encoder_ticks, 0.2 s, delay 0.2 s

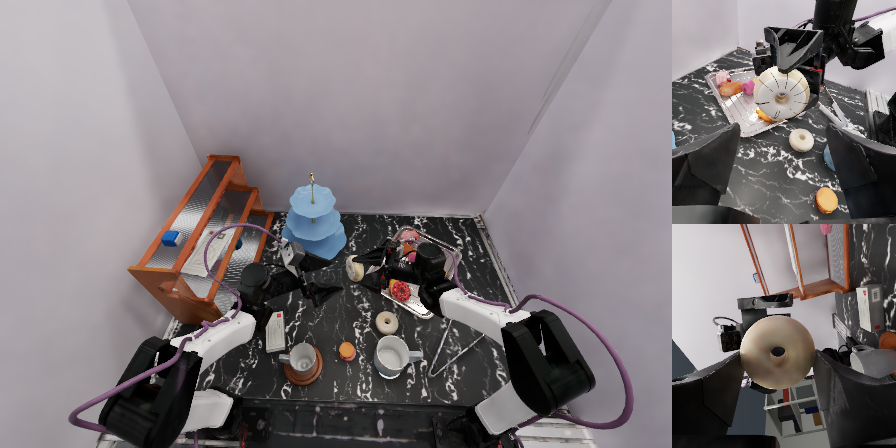R joints 23 95 51 34 -48 97, 327 -2 233, 31 94 -12, -26 -4 -96, 65. L joints -18 79 32 55 48 -17, 304 64 238, 40 -91 10, -91 -37 19, 90. Camera -77 50 847, 68 1 -74, 4 -100 2
2312,3126,2624,2436,1501,3147,65,1845,2945,2416,2678,2597,1849,90

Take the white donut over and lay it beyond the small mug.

2312,3126,2624,2436,1503,3147,24,1753,3039,2521,2660,2496,1866,91
